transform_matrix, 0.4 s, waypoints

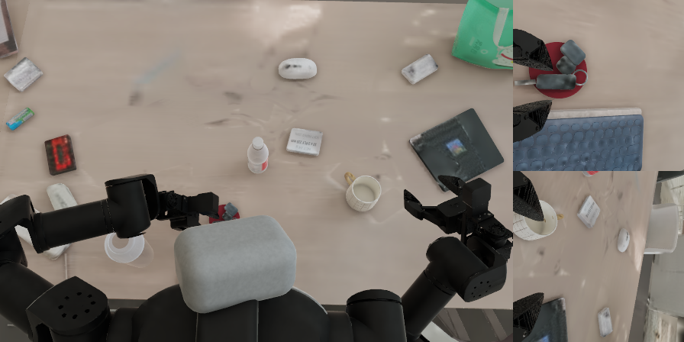R 383 -442 200, 75 32 -58, 39 -92 0, 92. L 303 81 28, -1 -50 -87, -100 0 1, 40. Camera 11 -37 1274, 34 0 -94, 2 -100 0
right matrix: 0.536 0.393 0.747 0.383 0.229 -0.920 0.319 -0.442 0.812 0.000 -0.583 0.200; gripper: 0.092
left matrix: 0.009 -1.000 -0.005 0.303 -0.868 -0.005 -0.497 0.081 0.497 0.009 -0.868 0.028; gripper: 0.040

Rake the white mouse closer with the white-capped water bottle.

left matrix: 0.002 -1.000 0.000 0.307 -0.866 -0.002 -0.500 0.095 0.500 0.001 -0.866 0.072; gripper: 0.092
